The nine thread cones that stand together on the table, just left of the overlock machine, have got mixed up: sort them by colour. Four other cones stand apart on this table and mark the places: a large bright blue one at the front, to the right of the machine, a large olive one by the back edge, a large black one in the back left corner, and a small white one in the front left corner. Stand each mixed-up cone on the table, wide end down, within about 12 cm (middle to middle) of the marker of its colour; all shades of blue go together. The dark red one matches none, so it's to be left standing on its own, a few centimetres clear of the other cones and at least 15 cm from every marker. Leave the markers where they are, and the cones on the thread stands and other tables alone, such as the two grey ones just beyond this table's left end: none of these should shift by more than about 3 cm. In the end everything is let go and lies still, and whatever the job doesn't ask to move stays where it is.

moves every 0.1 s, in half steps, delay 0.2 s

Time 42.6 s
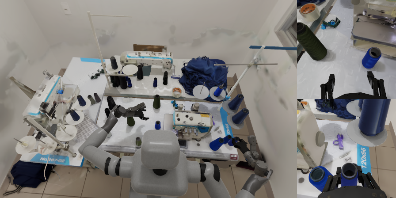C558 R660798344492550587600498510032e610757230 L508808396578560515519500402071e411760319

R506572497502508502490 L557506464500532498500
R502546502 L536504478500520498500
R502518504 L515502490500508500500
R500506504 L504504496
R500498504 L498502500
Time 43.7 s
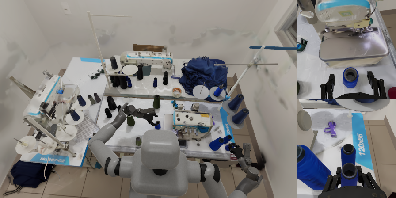C558 R662815342497549587600499504032e607763233 L521809387580559494493499400071e421763327

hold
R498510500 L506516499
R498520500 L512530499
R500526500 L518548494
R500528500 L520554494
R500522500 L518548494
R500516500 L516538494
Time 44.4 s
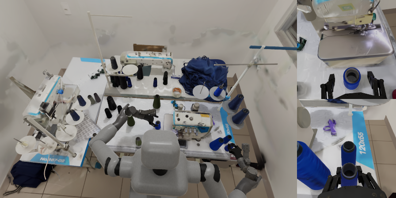C558 R662820342497549587600499504032e607763234 L524817387581559494493500400071e423765327

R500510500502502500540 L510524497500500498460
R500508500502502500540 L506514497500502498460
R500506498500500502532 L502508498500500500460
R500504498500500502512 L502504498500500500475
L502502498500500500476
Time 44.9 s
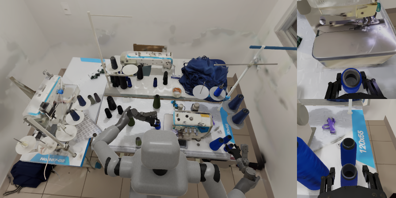C558 R662822342497548588600499504069e607765235 L526822387581558494493500400040e425767327

L500502496500500500476
L500502496498500500476
hold
hold
hold
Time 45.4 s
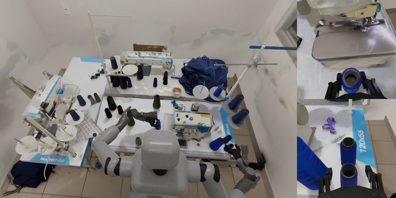C558 R662822342497548588600500504070e607764235 L526822387581558494493500400040e425767326

hold
R500492498 L498488498
R499486494 L496474498
R501468488 L480470498502498500490
R502458484 L468470497
R504448481 L433480489502492500490
R504446478 L407482479502486500490
R503442472 L383484473502482500490
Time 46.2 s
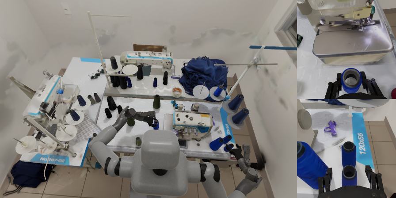C558 R662814340497547588600500504070e606762231 L519817384581558495495499400040e418764322

R503442466 L378482468502482500490
R503454466 L393490472502484502490e436458422
R503464468 L411498475500486502490e453464434
R502480476 L442500484500490498490
R502492482 L461500492502492500490
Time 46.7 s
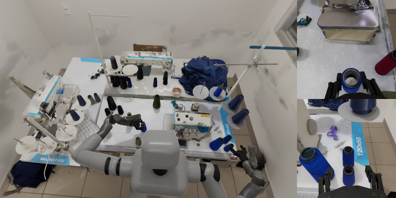C558 R662802333497547588600500504070e604757226 L492815378580559508510499401040e401755306

R501498490 L484496498
R502498496 L496494498
L502492502
L502492504
L502494504
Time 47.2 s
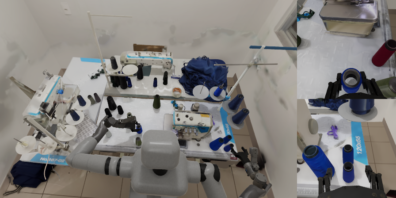C558 R662801331497548588600500503070e603756224 L487816376580559510514499401040e398752301

L502494504
L502494504
L502496502
hold
hold
hold
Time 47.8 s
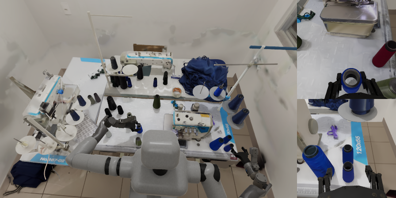C558 R663801331497548588600500503070e603755224 L487815376580559511514500401040e398752301

L500510502
L500520502
L500528500
L500530498
L500526496
L502520496
L502514498498500500532
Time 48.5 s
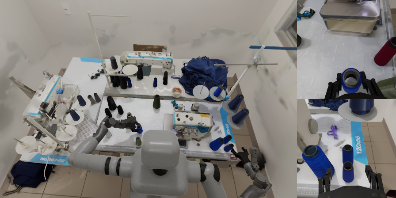C558 R663801331497548588600500503070e603755224 L487820377580559511514500401040e399754301

L502512498498500500532
L500508498500502500526
L500506496500502500508
L500504496
L502504496
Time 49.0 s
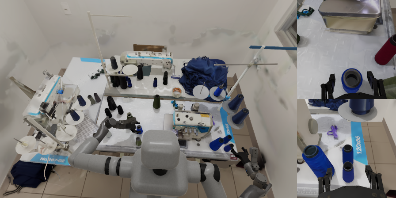C558 R663801331497548588600500503070e603755224 L487822377580559511513500401070e400755301

L502504496
L502504496
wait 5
R486494505 L498490500
R471490511 L494482501
R434478523500492500500 L492456501499502508500
R405468532502486500500 L492436503499504514500
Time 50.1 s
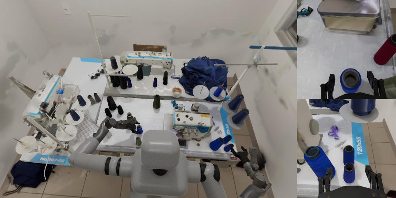C558 R660800333497547588600499504070e602755223 L487821376580559510513500401071e399754302

R383460540504476502500 L498420516502508520500
R375458540504470502500 L496424522501508526500
R372456543504466502500 L486426538500504524500
R370456543506464501500 L474432547500502522500
R369458541506466503500 L456436561500498522500
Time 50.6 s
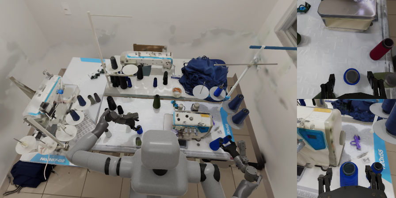C558 R632789342478544587597499525070e599753221 L484806379568573505509498400071e398748308

R369458541504468504500 L445438570502494522500
R369460541504468504500 L437440573502490520500
R370458543506470503500e525522530 L434442569500488520500
R368464543506470503500e530526539 L430442563498486520500e504450540
R366464545506468503500 L431442559498484520500e498422536
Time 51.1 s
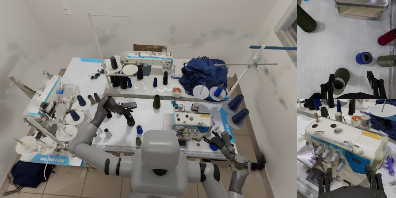C558 R600779352454540579586500551070e605754225 L469793394551586506514499401071e400741318

R364472544506468503500 L429448551498484520500
R364474544506468503500 L430450545500484518500
R363482542504468504500 L427452535499480512500
R363486542502470502500 L419452530499476508500
R361496540500478500500 L419462512502472498500
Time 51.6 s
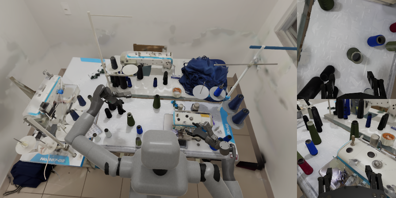C558 R567773362433536565570500572070e616760240 L453781405537592510528499404071e399727322

R361502538500482498500 L423470498507468489500
R360516530497490494500 L427480477512466481500
R364526527495498490500 L434484460514464477500
R363538518491504491500 L436488446516464476500
R365546513491510489500 L444490439518466476500
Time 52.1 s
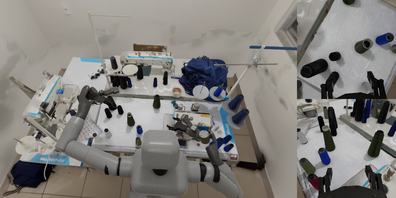C558 R534778371429542557563500578070e617771264 L436774403543586527554499416071e393720307

R370562507487514487500 L451492434518470480500
R371570501484516485500 L455494434518472482500
R377576498483516486500 L466498443515476484500
R377578494481516486500 L471500451511480489500
R395572496481512488500 L485498465509488493500
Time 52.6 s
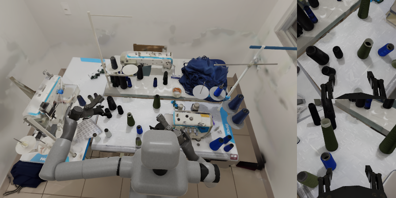C558 R505795375445557561574499567070e592786278 L425771389548571552574500433071e389715277

R407560497483508490500 L488496477508492495500
R442542504489504491500 L495496488504496498500
R458524500493500495500e468498519 L498498496
R484510504
R492500501
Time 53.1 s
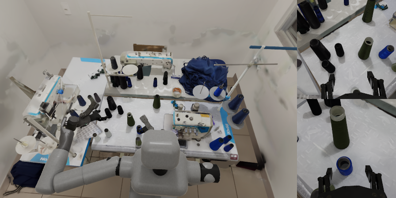C558 R487809375455569557579500562070e568789281 L422771384547566558578500437071e391712266

hold
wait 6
R492516505
R485532510
R481546512
R481552514
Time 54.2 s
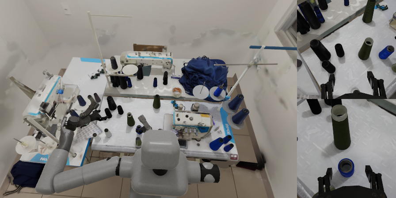C558 R484812375456569557579499562070e567789283 L422771384547566558578500437071e391712266

R487546513e512498521
R493536509e518498522
R501520510502500500460
R500512504500500500460
R500504502500500500460
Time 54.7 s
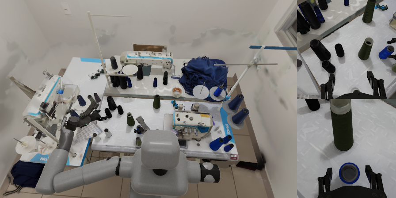C558 R481822378456569557579500562059e568788287 L422771384547566558578500437071e391712266

R500502500500500500475e507500507
R500502500500500500476e509500507
R502502502502500500476
hold
hold
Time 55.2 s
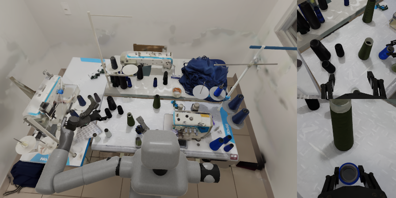C558 R481822378455569557579500562040e569788288 L422771384547566558578500437071e391712266

hold
hold
R504484500
R506466499
R533430507504494504490
R557406510509490507490e575494527
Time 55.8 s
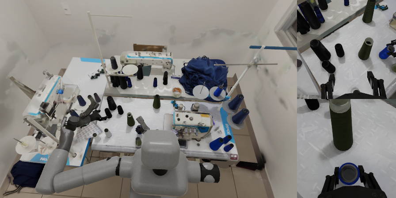C558 R482820378456569557578499562040e574788289 L422771384547566558578500437071e391712266

R591394521515488509490e612484533
R600392520515484511490
R608394517515484509490
R610394515515486509490
R603390510513488509490
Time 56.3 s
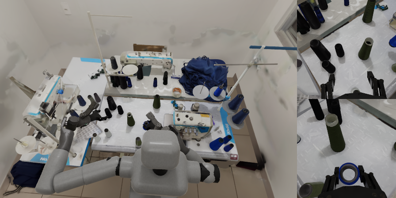C558 R501797379442561554569501572040e594783292 L422771384547566558578500437071e391712266

R601386508511490507490
R597384503511490505490
R597384501510492503490e592426499
R598386494508496501490e588420491
R602388494506498499490
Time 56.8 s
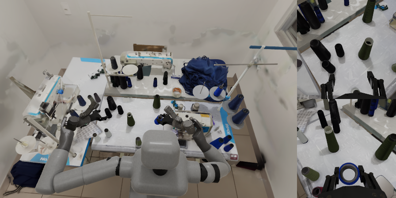C558 R525770378432553550560502580040e619769292 L422771384547566558578500437071e391712266

R609402487504502498490
R617414482502506496490
R616448476499510492490e564400417
R614472477497514490490e549408405
R612502471493516489490
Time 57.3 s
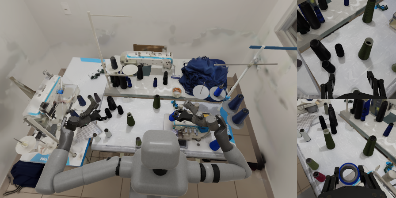C558 R551747373433553552561500579040e635752282 L422771384547566558578500437071e391712266

R607512467491516491490
R617524460489520491490e483506409 L510508495
R624530454489524491490e476504400 L521516492500502500500
R627540445489526491490 L552536477500516498500
R625542439489526493490 L573552467500526498500
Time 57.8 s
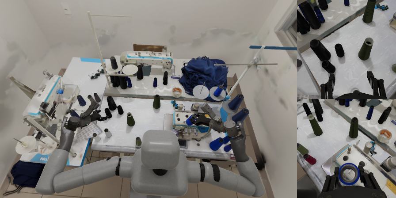C558 R580750364447563557572499569040e636745259 L424772383547566559578500437071e391712266

R615554438492528497490 L592568453498534498500
R609566441494530499490e435492390 L601570448500538498500
R585590449494532499490e428494399 L605572443500538496500
R570612459494534499490 L603572442500538496500
R539628470496532502490 L603570442499538494500
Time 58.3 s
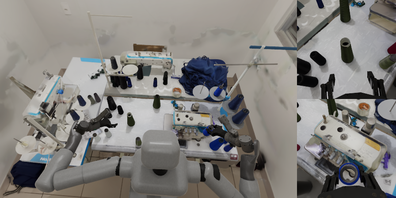C558 R608765351465568564587498549040e622747235 L446786373563564544557501418071e390712271

R524638480498532504490 L603568440499538494500
R505640485498532504490 L598568438499538494500
R499642488498534504490 L596566438499536494500
R489620491500532504490 L581556446497530494500
R487604491500532504490 L568548453497526494500
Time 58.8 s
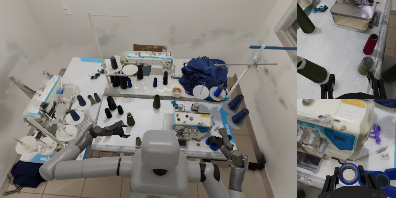C558 R616799346486569571598498521040e604753223 L470802359576561522527501404071e388716283

R488568497500524504490 L543534470500518496500
R488542499500514504490 L528522479498510498500
R494516503502506500490 L511512491
R496504502 L504506496
hold
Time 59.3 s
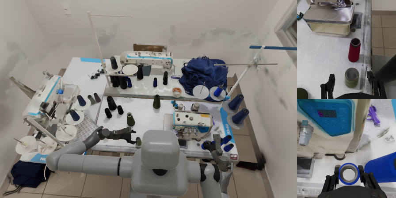C558 R615815345498570572600499504040e591759222 L481809352580558511514500401071e389721293

hold
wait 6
R500510500 L506516499
R500520500 L510532501
R500528498 L516546498
R500528498 L516552500
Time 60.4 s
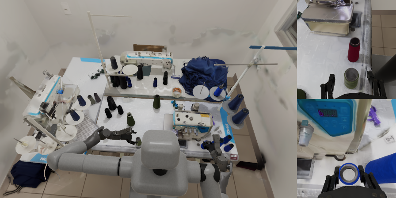C558 R614817345498569572600499504040e591759222 L482812352580559511514500401071e389723295

R500524498 L516544498
R502518500 L512536499
R502512500500500502532 L506520499500500500460
R500508500500500502532 L502512500500500500460
R500506498500500500526 L502504502502500500460
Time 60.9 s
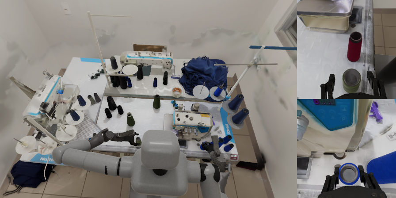C558 R615821345498569573600499504044e590760222 L485822352580559511514499401060e390727302

R500502498500500500507 L502502500500500500475
L500500500500500500479
R500504498 L500500500500500500479
R500504498 L500500500500500500479
hold
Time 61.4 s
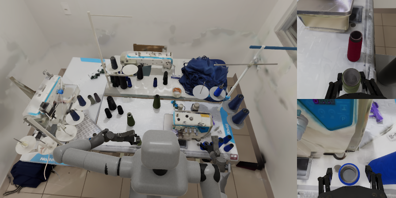C558 R615822345498569573600499504070e590760222 L485822352580558511514500401038e391728303

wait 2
R501484494 L500486504
R501466490 L503472508
R501444492508500499500 L516462537
R501434494516500500500 L528460562
R503444492516500500500 L546464598504504500490
R503458490512500499500 L554470619
R501478494506500499500 L563468630
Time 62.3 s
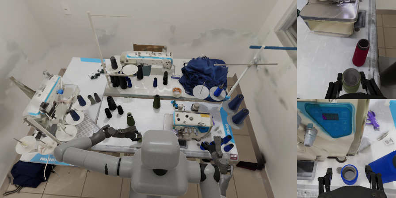C558 R614810344497562578600500504070e587757219 L490817362580559509513498401038e393730308

R502492496 L565468628502502498490
L569472628e563546584
L569476630e572546581
R500496500 L567492626
R500492500504500500500 L561506627
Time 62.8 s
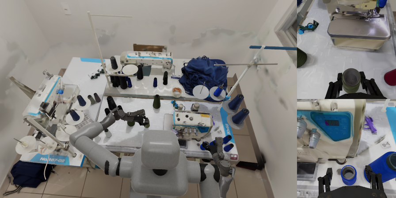C558 R614807343497560580600500504070e584755217 L506811393580559508511499401038e407738329

R499470494512500499500 L551514612502496500490
R501452486520500500500e474466476 L543518594
R502468484518502500500e482466478 L528516562e563526528
R505494485510502499500 L516508541502496500490e539520512
R501504492 L506500520
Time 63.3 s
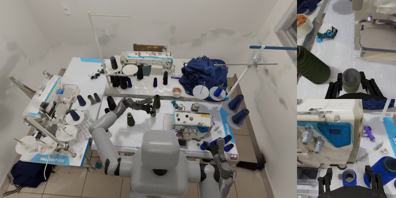C558 R614800342497550586600499504070e581752215 L518815417580559509511500401037e426745344

R500504496 L503498506
L500496502
L500496502
L502496502
L500496502
L500496502
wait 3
L500508500
L500518500
L500528500
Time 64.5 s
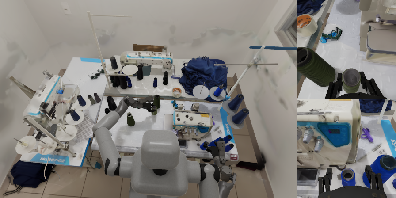C558 R615800340498549587600499503070e580750213 L519816419580559511514500401037e431748345

L502532498
L502526498
L502520496
L502514498498502500535
L500512498498502500535
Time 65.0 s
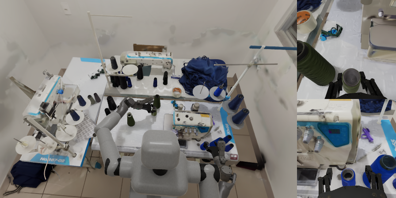C558 R615800340498549587600499503070e580750213 L519821420580558512514500401037e433749345

L500506498500500500528
L500506496500500500510
L500504496
hold
hold
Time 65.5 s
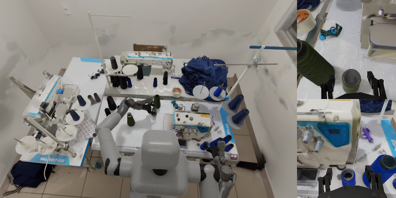C558 R615800340498549587600499503070e580750213 L519822420581558511513500401071e433750345

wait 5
L494486499
L486472497
L459454490
L438446482
L407440471502502500500
L394436460
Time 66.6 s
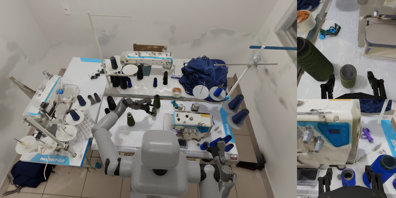C558 R615800340498549587600499503070e580750213 L511816417580559510513499401071e424746341

L381436459
L383438455502502498500e423476429
L385440455e433478428
L387442455500502498500
L400460460500500500500
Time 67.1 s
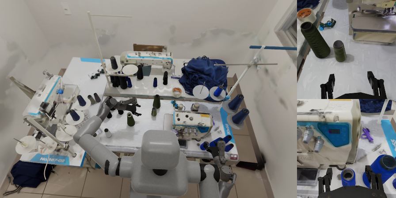C558 R615800340498549587600499503070e580750213 L482801405581558509511500401071e405738327

L410476469502496502500
L440490478
L461498488500496502500
L483500496
L494500499
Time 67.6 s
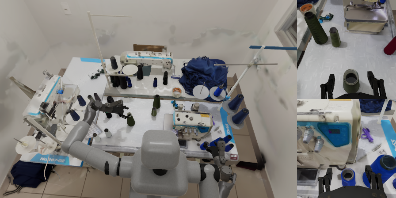C558 R615800340498549587600499503070e580750213 L463796398580559510512500401071e396733316

hold
hold
L502496502
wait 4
L506516501
L512530503
L520548500
L520558500
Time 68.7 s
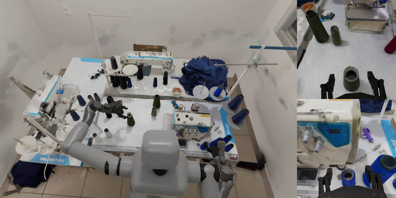C558 R615800340498549587600499503070e580750213 L463798398580559511513500401071e396733315

L516552498
L512542499
L508524499500500500460
L504516498500500500460
L502508498500500500460
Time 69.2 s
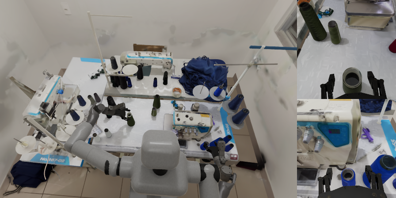C558 R615800340498549587600499503070e580750213 L467808399580559511513500401060e398737318

L502506498498500500474
L500506498498500500477
L500506498498500500477
L500506498500500500477
L500506496
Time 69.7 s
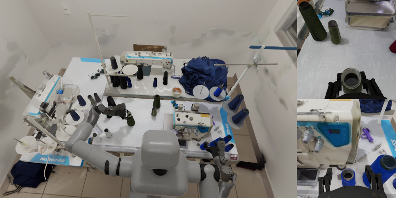C558 R615800340498549587600499503070e580750213 L467808399580558511514500401040e399737318

L500506496
L500506498
L500506498
L502490500
L504474502
L520470522500496500490
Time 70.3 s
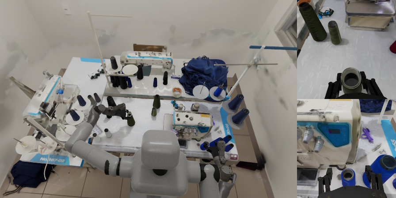C558 R615800340498549587600499503070e580750213 L468808399580558511514500401040e399737319

L536468543502494500490
L568472574502490498490
L586472598502486498490
L601472611502486498490
L602474613502484498490
